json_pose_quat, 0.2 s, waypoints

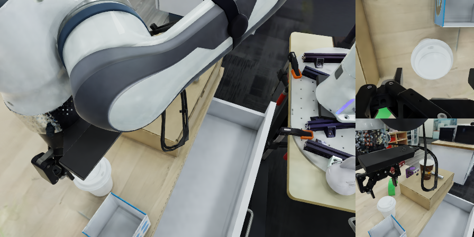R 604 437 164, 1 -1 -100, 32 95 -1, 88. Camera 387 614 647, 11 -53 -84, -98 -21 0
{"arm": {"position": [0.604, 0.437, 0.164], "rotation": [0.003, 0.163, 0.987, -0.005], "gripper": 0.088}}

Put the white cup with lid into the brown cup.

{"arm": {"position": [0.614, 0.439, 0.151], "rotation": [-0.001, 0.173, 0.985, -0.003]}}
